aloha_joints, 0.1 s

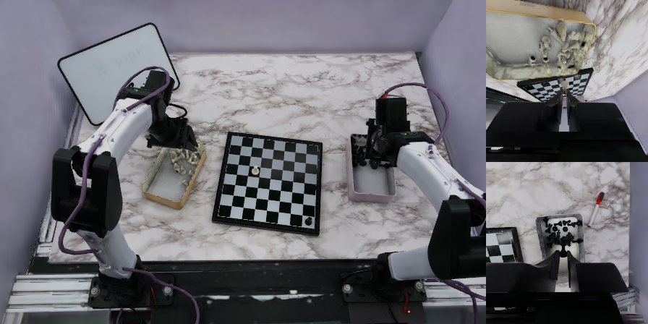R joints 3 80 51 -25 14 7, 331 -323 96, 58 -21 -79, -19 -97 12, 18. L joints -13 101 78 -55 10 -89, 345 168 109, 16 -21 -97, 96 -20 20, 9. Camera -169 45 953, 48 -1 -88, -2 -100 1
[-0.220, 1.758, 1.368, -0.962, 0.178, -1.562, 0.11, 0.050, 1.392, 0.885, -0.431, 0.237, 0.128, 0.21]

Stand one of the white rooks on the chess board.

[-0.311, 1.880, 1.511, -0.994, 0.167, -1.684, 0.00, 0.048, 1.382, 0.871, -0.438, 0.231, 0.130, 0.00]
